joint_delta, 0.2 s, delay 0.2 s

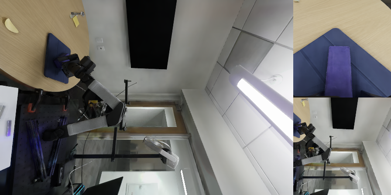R joints -1 104 55 -3 31 33, 400 -75 34, 52 -53 -68, -71 -71 1, 70. Camera 151 629 532, 7 -100 3, 1 3 100

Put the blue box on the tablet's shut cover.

R591329518292564589499
